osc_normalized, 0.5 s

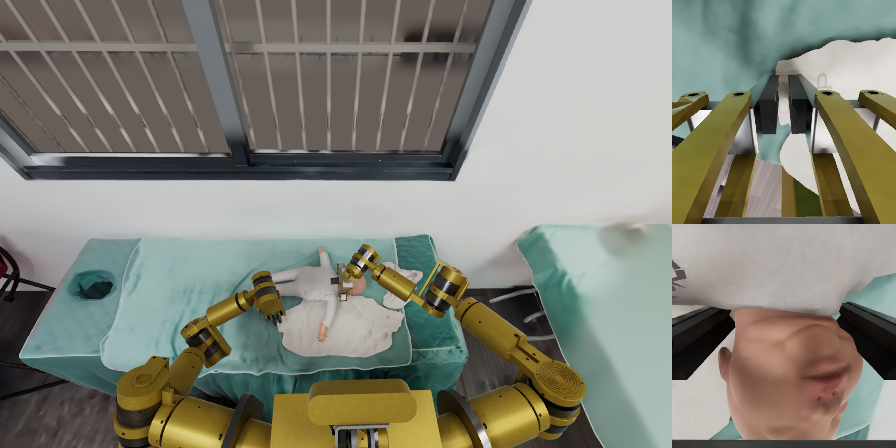R 555 -7 52, 36 9 -93, 93 4 36, 84. L 407 260 24, 1 0 -100, 35 -94 0, 8. Camera -87 47 1286, 62 -3 -78, -3 -100 1

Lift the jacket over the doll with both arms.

[-0.010, -0.042, 0.135, 0.000, 0.000, 0.000, 0.06, -0.002, 0.023, 0.013, 0.000, 0.000, 0.000, 1.00]
